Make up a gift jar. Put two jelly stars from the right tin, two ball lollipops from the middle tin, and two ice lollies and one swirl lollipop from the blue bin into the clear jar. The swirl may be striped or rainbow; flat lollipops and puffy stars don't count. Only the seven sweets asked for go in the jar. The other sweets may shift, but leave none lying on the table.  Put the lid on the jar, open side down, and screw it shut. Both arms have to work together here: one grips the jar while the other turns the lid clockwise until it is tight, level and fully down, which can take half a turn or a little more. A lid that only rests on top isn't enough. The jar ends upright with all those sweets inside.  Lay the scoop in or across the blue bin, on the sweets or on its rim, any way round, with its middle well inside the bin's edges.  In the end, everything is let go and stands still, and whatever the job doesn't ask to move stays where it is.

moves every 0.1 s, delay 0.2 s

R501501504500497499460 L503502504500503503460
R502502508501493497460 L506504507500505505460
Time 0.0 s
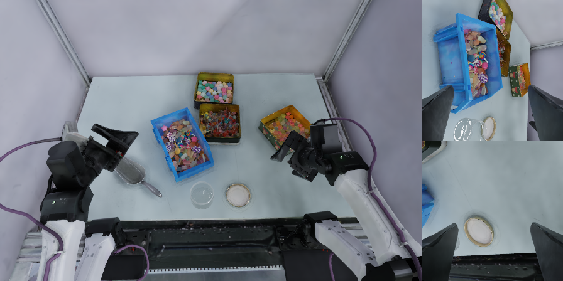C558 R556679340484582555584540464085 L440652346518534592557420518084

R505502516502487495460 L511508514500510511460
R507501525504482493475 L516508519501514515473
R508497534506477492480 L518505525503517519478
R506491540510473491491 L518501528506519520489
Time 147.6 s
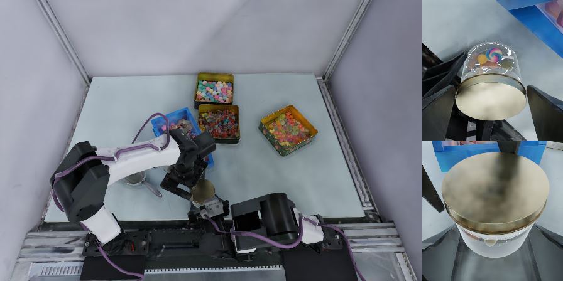C558 R489707320472506596596496528080 L486697324491600500543504590081

R498499500 L498509501499500504490
R498499500 L497508501499499504490
R498498500 L498507501500499503490
R498498500 L498507501500499503490
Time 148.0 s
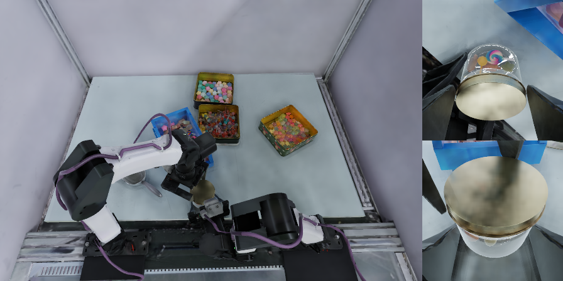C558 R490707320472507596596495528080 L487698323491600499544505590081

R498498500 L498507501500499503490
R498498500 L497507501500499503490
R498498500 L497507500499499503490
R498498500 L497507500499499503490
R498498500 L494510498499500504490
R498498500 L492513496499500505490
R498498500 L492513496499500505490
R498498500 L491513495498500505490
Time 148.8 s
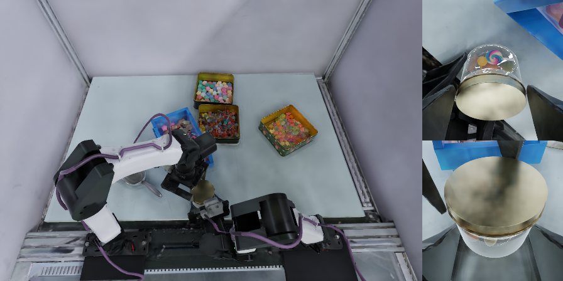C558 R489707320472507596596495529080 L486698324490600499544505589081

R498498500 L491513495498507505490
R498498500 L491513495498514505490
R498498500 L492512497498521505490
R498498500 L494511499498525505490
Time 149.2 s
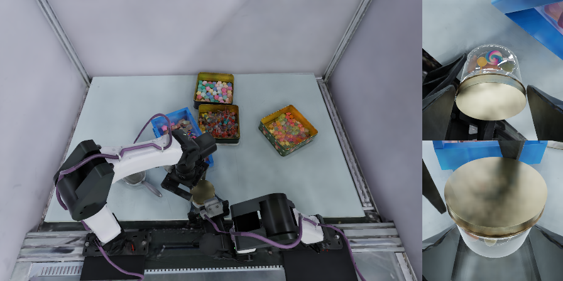C558 R489707320472507596596495529080 L486698324491600500547504588081

R498498500 L495511500498529505490
R499498500 L496511500497531505490
R499498500 L497511500498532505490
R499498500 L497511500498533505490
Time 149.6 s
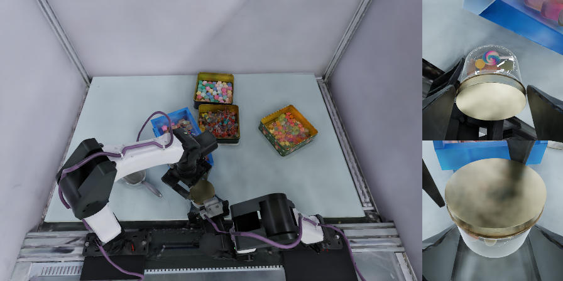C558 R489707320472507596596495529080 L487699324492600502561503579081

L497511500498533505490
L497511500498533505490
L497511500498533505490
L498511500498533505490
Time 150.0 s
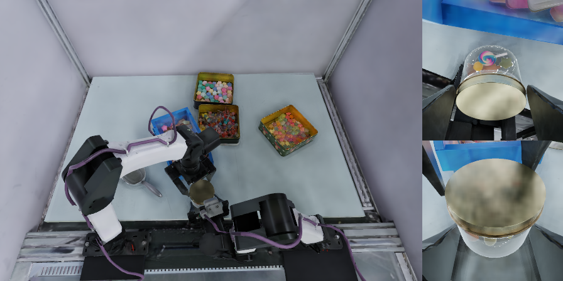C558 R489707320472507596596495529080 L487698325493600504580503560081

L498511499498533505490
L499511499498534505490
L500511499499534505490
L500511498499534505490
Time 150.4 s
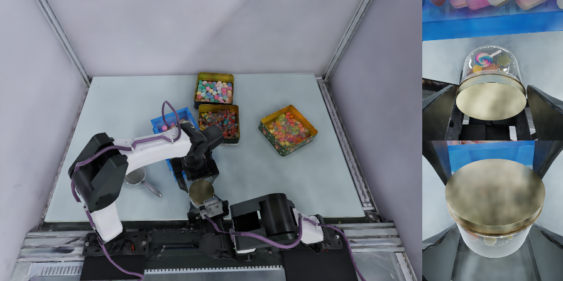C558 R489707320472506596596496528080 L488698326495600505594503533081

L501511498500534505490
L501511497500534504490
L501511497500534504490
L502511497500534504490
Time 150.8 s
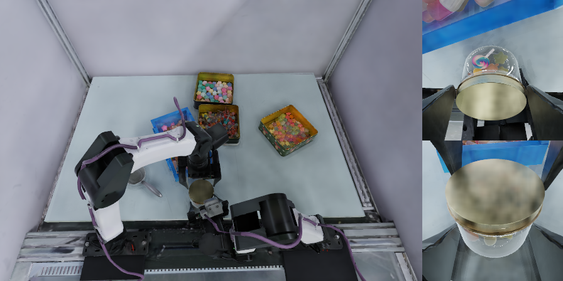C558 R489707320472506596596497528080 L489698327497600506600503506081

L502511496500535504490
L502511496499535504490
L502511496499535504490
L502511495499535505490
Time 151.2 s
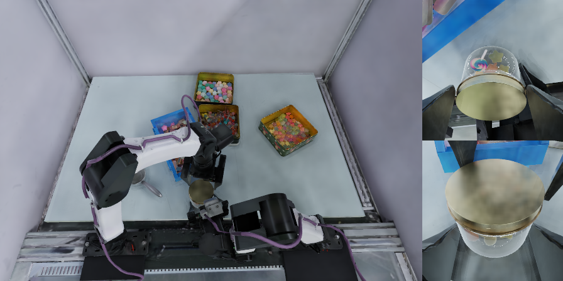C558 R489707320472506596596497528080 L490698327500600507598502478081

L502512494500531504490
L503512494500527504490
L501512495500519504490
L500512496500513505490
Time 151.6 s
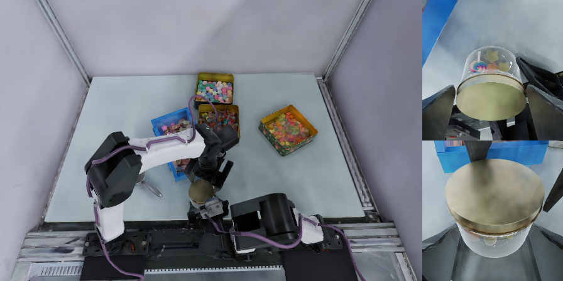C558 R489707320472507596596498528080 L491698326502600507588501453081

L498512496500509505490
L498512496500507505490
L498512496500506505490
L498512496500506505490
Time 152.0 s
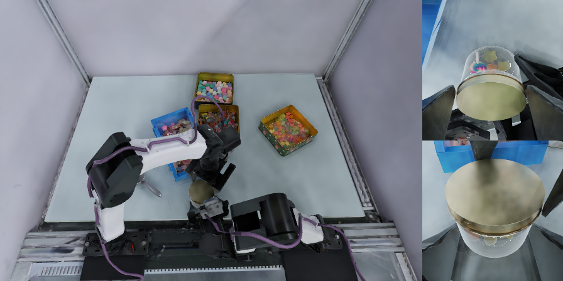C558 R489707320472507596596498528080 L492698326503600507584501446081

L498512496500506505490
L498512497500506505490
L500506500500503502490
L502501503500500500490
L501501503
L501502503
L502502501500501501514
L502502501
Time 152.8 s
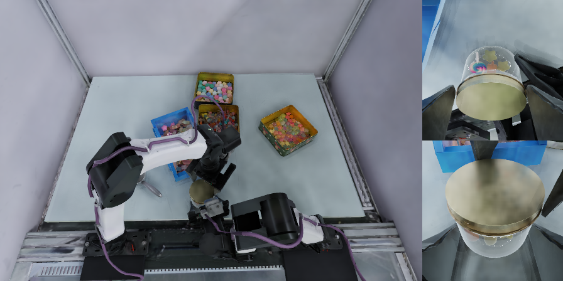C558 R489707320472507596596497528080 L492698326504600507584501445081

L502502501
R499504499 L502501501
R500511499 L503498502
R500512499499498497490 L503495502
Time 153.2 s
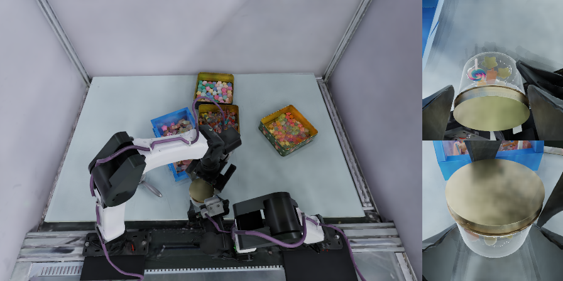C558 R489704320473505596596498527080 L492700326502600506584502445084

R500512499499498497490 L505495504
R500512499499498497490 L506496505
R500511499499498497490 L506497507
R499507499 L504499506
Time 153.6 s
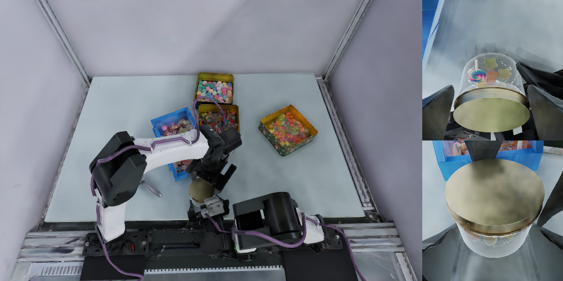C558 R489704320473505596596499527080 L492700326502600506584502445084

R498503499 L505501508500499501500
R497501499 L506500510501497501500
L502497509502492500500
L496495506503487500500
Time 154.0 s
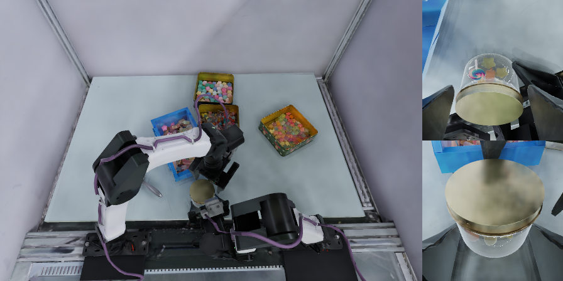C558 R489707320473506596596496528080 L494699328503600507583501445084

L491492505502480501500
L489490505502475500500
L488488505502472500500
L488486505502470499500
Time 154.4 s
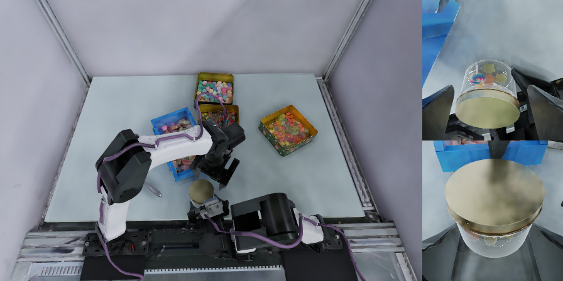C558 R489707320472507596596496529080 L495699331502600509588503453084

L487487503502469499500
L485489501501469499500
L483493499501469499500
L483494499501469500500
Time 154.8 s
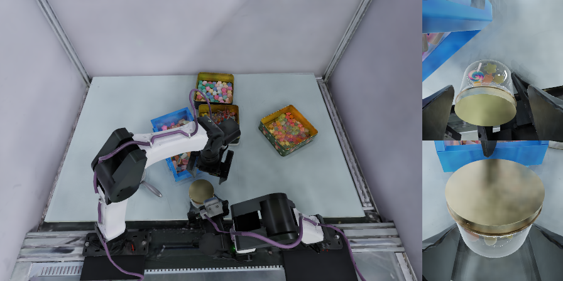C558 R489707320472507596596496529080 L494697332500599511596503473084

L484495498501469500500
L485494499501468500500
L484494498501468500500
L483494497501468500500
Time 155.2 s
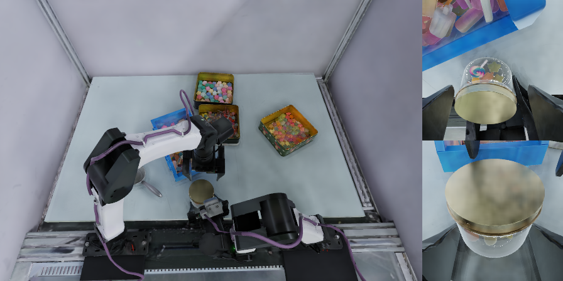C558 R489707320472507596596496529080 L491697332496599510600504502084

L483494496501468500500
L483495495501468500500
L484495495501468500500
L484496494501468500500
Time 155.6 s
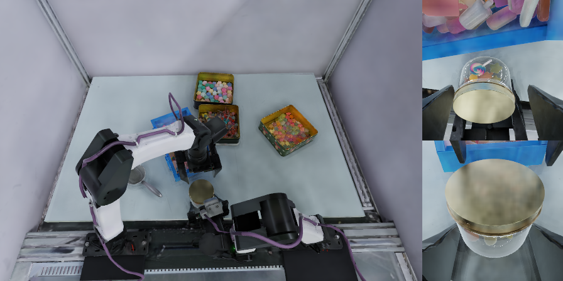C558 R489707320472507596596496529080 L489697332494599509597503526084

L484496493501468501500
L483496493501468501500
L484496492501468501500
L483497492501468501500
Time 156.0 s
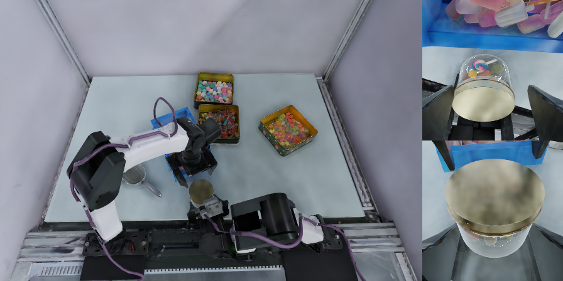C558 R489707320472507596596496529080 L487696331492599507584503554084

L484498492501468501500
L486498492501468501500
L486500492500472501500
L487501491500476501500
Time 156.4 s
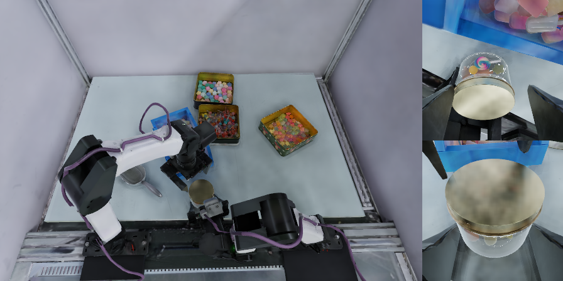C558 R489707320472507596596496529080 L485696330491599506567502574084

L487503490500480501500
L489503491500485501500
L492503491500489501500
L495502491500492501500
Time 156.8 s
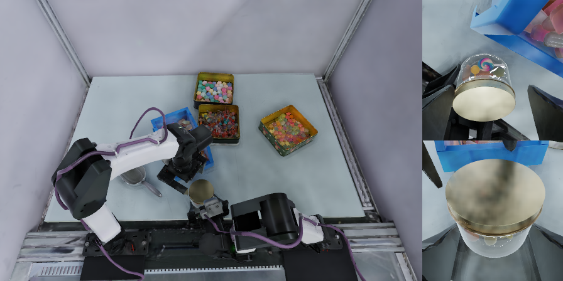C558 R489707320472507596596496529080 L483697328489599504551503586084

L496501492500494501500
L496500493500495500500
L496500493500497500500
L496500493
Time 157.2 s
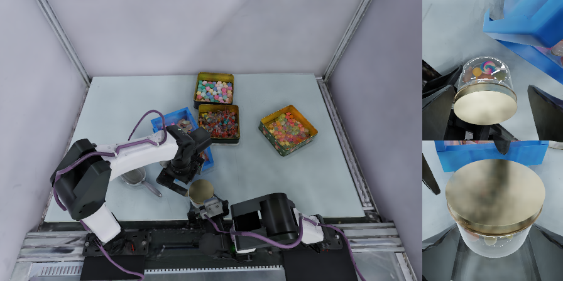C558 R489707320472507596596496529080 L482697328488599502545503589084

L496499494
L497499494
L497499495
L499499496
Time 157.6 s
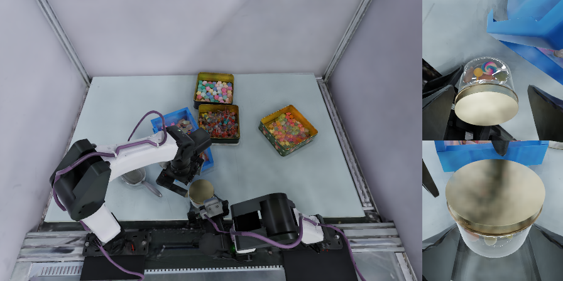C558 R489707320472507596596496529080 L482698327488599502543503590084

L499500498
hold
hold
hold
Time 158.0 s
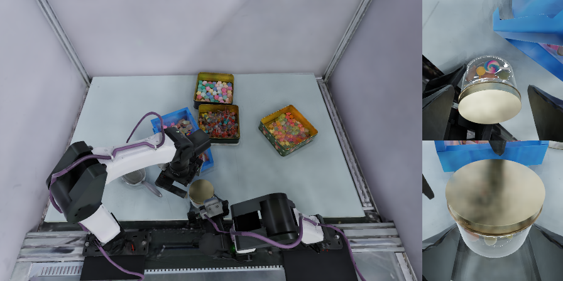C558 R489707320472507596596496529080 L482697326488599503543503590084

L502500498
L505500496
L507500495
L509501495
L509501496
L510502497
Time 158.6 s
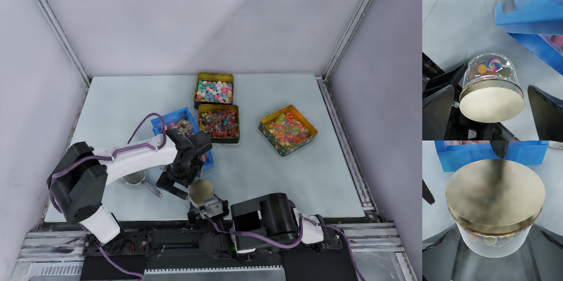C558 R489707320472507596596496529080 L483697325488599503543503590084

L511502498
L510502499
L509502499
L508501500
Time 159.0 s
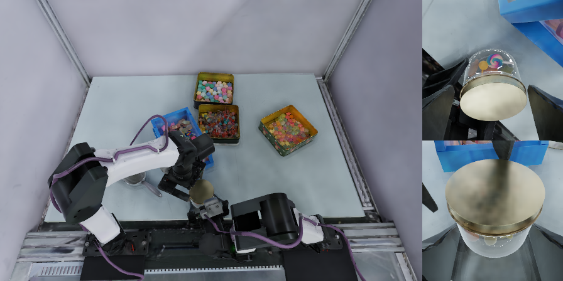C558 R489707320472507596596496529080 L484697324488599503542502591084

L507501500
L507501500
L507501500
L506501500
